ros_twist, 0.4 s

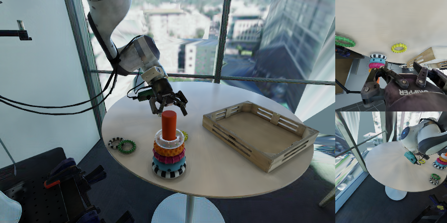R 574 -19 74, -9 -76 -64, 99 -11 -1, 88. Camera 202 -436 416, 54 69 -49, 78 -62 0

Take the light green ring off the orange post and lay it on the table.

finished: true
